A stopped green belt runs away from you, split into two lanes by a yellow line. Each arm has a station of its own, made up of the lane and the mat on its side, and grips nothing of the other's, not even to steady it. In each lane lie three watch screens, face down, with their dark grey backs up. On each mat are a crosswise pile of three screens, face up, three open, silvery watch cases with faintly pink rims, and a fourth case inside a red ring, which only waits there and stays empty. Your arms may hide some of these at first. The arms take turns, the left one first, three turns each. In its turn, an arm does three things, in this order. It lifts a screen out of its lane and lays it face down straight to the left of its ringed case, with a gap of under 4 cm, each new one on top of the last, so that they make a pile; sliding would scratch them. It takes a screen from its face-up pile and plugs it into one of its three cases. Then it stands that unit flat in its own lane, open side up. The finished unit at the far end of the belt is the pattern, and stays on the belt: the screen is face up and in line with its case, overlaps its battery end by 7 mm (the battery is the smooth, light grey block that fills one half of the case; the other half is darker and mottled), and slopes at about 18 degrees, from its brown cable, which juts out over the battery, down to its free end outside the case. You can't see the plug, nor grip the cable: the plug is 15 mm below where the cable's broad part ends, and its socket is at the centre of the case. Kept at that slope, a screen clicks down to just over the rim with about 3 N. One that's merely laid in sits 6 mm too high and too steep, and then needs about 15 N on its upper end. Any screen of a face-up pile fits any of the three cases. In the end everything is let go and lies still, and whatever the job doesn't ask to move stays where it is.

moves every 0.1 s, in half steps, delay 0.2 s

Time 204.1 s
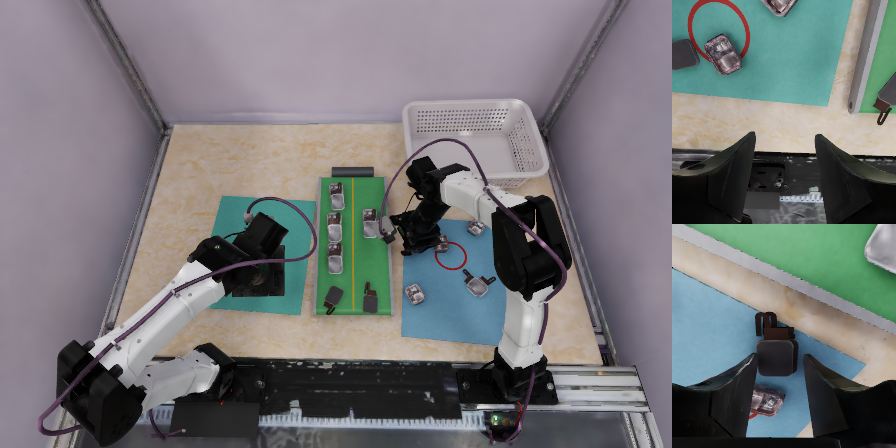C560 R540736370466593488463498593045 L454712334501593537600499499055

R502462501
R502444501
R504434499501504498500
R508432494501508498500
R527446475498528493500
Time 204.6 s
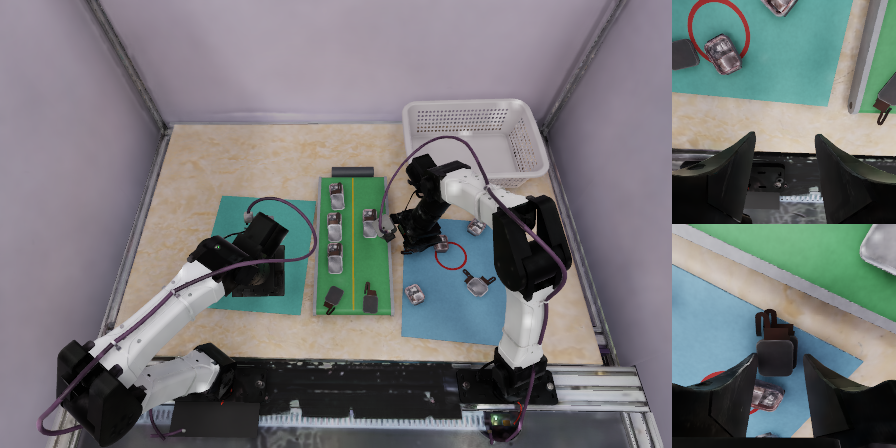C560 R539734370466593487463499593045 L454712334501593537600499499055

R543452463499548489500
R569460446500578481500
R587472435498600474500
R598480434499616470500
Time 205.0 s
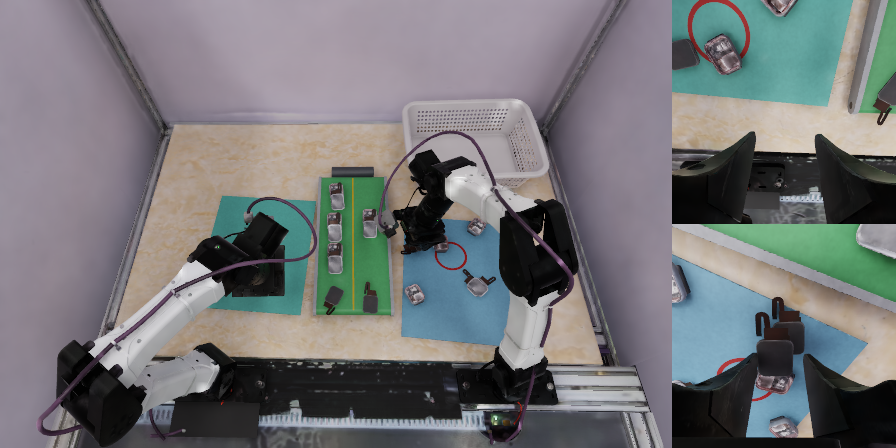C560 R544729365469595490477503597045 L454712334501593537600499499055

R601486437499624468500
R603492440501626469500
R602496442501624469500
R584506453504606474500
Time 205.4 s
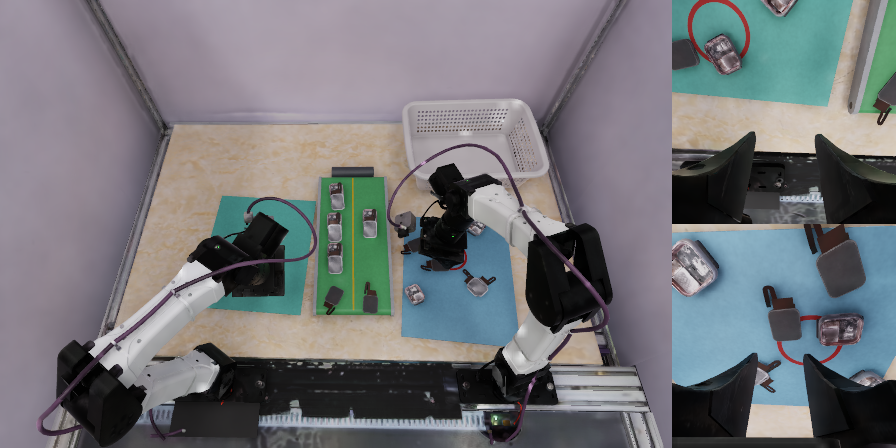C560 R557728355481598498523506597045 L454712334501593537600499499055

R566516464505588476500
R539524481505558485500
R523526494507538490500
R511524505509522497500
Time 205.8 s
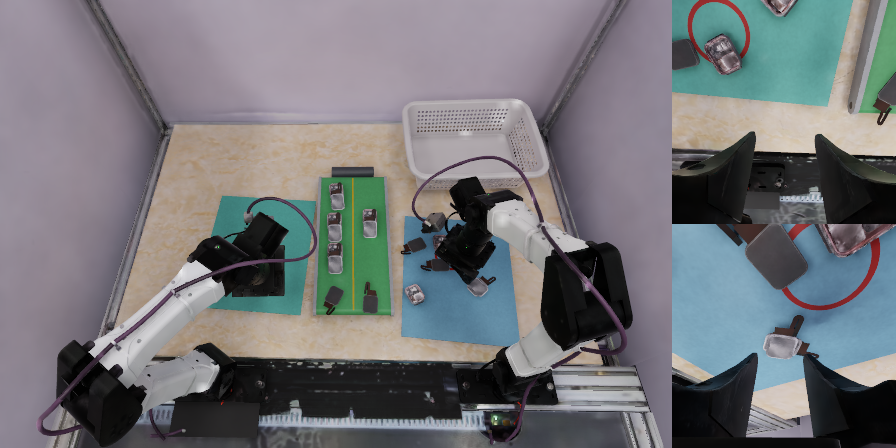C560 R570731346496600502568501574045 L454712334501593537600499499055

R506524508509514499500
R504520508507510498500
R501516509505508497500
R502512507504506499500
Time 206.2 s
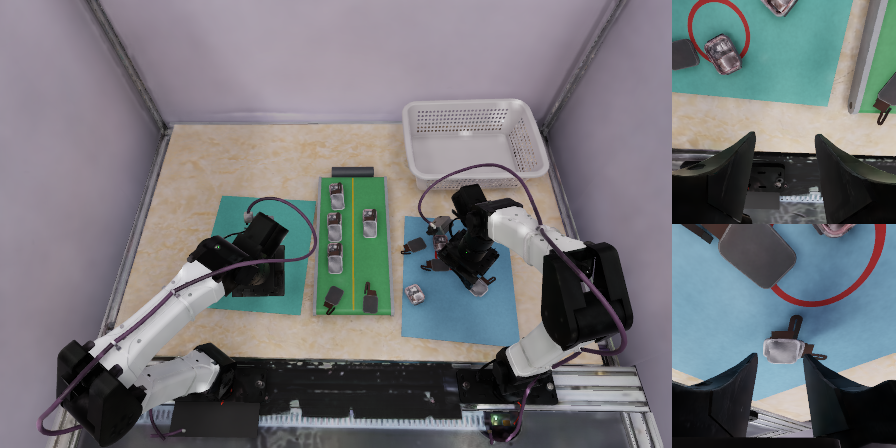C560 R571734346498600504572499569045 L454712334501593537600499499055

R501510503503506499500
R502506501
R502504501
R503504499
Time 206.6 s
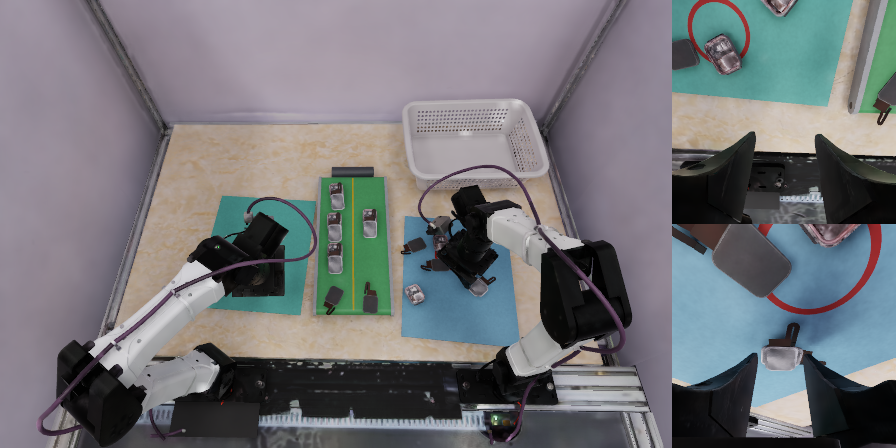C560 R571735347498600505573498568045 L454712334501593537600499499055

R503504499
R503504499
hold
hold
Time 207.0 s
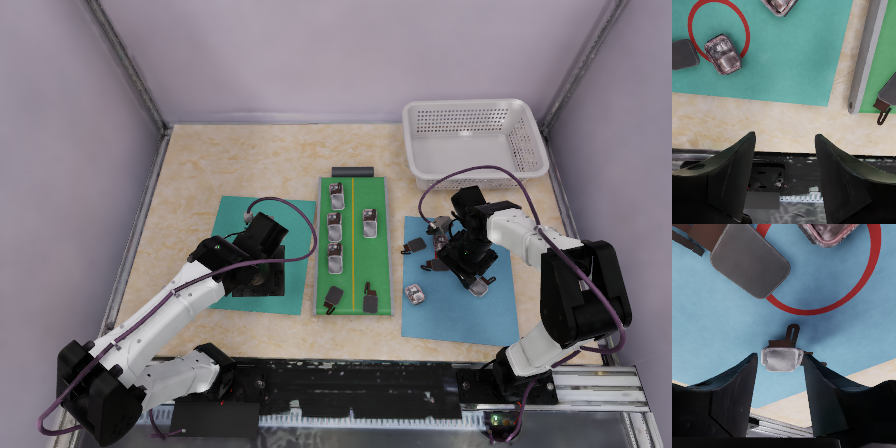C560 R571736347498600505574498567045 L454712334501593537600499499055

hold
hold
R503502499498500499500
R506506500496500499500
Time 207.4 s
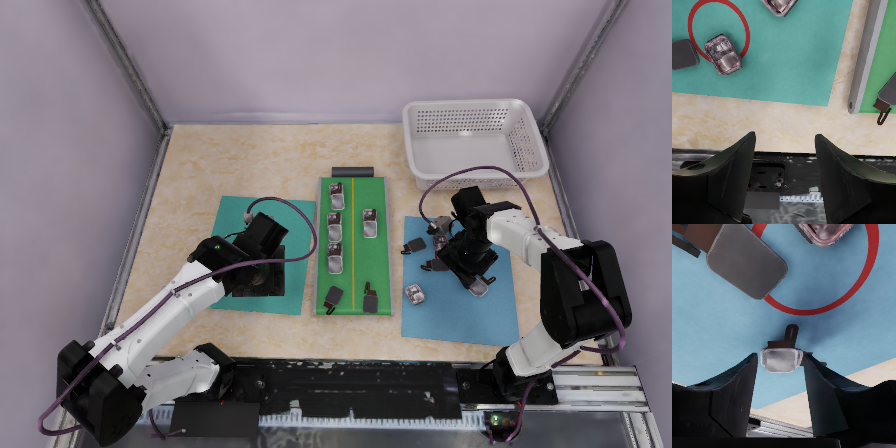C560 R571736347498600506575497566045 L454712334501593537600499499055

R505508497494500498500
R506510495492500498500
R503506499
hold
hold
